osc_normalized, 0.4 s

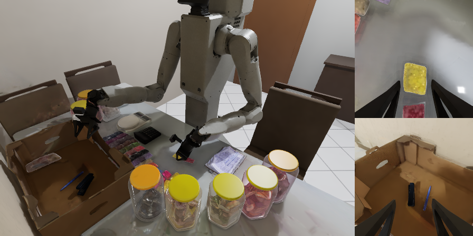R 766 -152 238, 73 47 -50, 54 -84 0, 58. L 396 137 19, 12 -46 -88, -95 -30 2, 52. Camera 1000 658 828, -62 -55 -57, -67 75 0

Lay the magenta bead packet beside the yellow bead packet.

[0.000, 0.000, 0.000, 0.000, 0.000, 0.000, -0.32, 0.302, 0.064, 0.229, 0.087, -0.010, -0.240, -0.19]
